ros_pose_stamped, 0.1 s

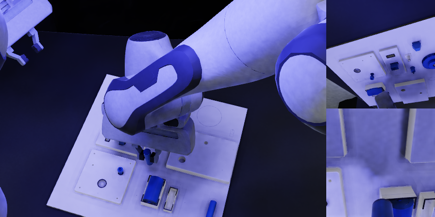R 305 69 86, -42 -1 -91, -24 -96 12, 16. L 454 323 241, -40 -59 -71, 83 -56 0, 28. Camera -126 13 958, 54 3 -84, 5 -100 0
right_pose: {position: {x: 0.3050, y: 0.0689, z: 0.0855}, orientation: {x: 0.968, y: -0.129, z: -0.214, w: 0.032}}
right_gripper: {position: 0.0157}
left_pose: {position: {x: 0.4541, y: 0.3228, z: 0.2409}, orientation: {x: 0.815, y: 0.434, z: -0.339, w: 0.179}}
left_gripper: {position: 0.0281}

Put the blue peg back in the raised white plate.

right_pose: {position: {x: 0.3227, y: 0.0205, z: 0.0847}, orientation: {x: 0.966, y: -0.133, z: -0.217, w: 0.052}}
right_gripper: {position: 0.0000}
left_gripper: {position: 0.0300}
